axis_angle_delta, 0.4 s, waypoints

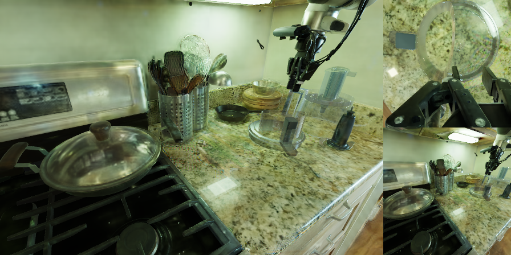R 592 -98 196, 5 15 -99, 89 -46 -3, 35. Camera 199 506 366, 78 -42 -45, -48 -88 -1

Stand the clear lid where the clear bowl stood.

position: -1.2 2.4 -1.8; rotation: 0.04 -0.23 -0.97 6.4; gripper: 3.6
